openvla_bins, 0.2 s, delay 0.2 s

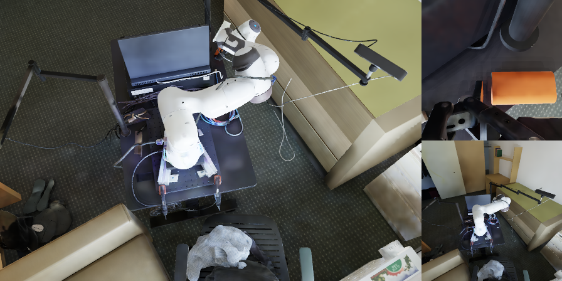R 47 -487 1898, -46 14 87, 43 -83 36, 88. Camera 1473, 0 -45 -90

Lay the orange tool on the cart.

128 127 128 128 128 128 255
